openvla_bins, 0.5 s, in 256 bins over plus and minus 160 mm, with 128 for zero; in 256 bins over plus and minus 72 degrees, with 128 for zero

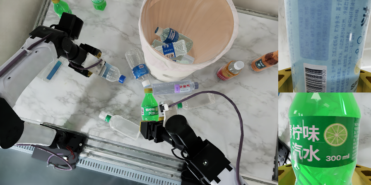R 38 105 632, -59 -23 77, 81 -10 58, 57. L -180 -112 714, 30 16 94, -45 89 0, 56. Camera 759, 0 -16 -99

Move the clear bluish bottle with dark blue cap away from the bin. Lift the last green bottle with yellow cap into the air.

117 85 114 156 109 116 125 111 131 150 124 123 119 139
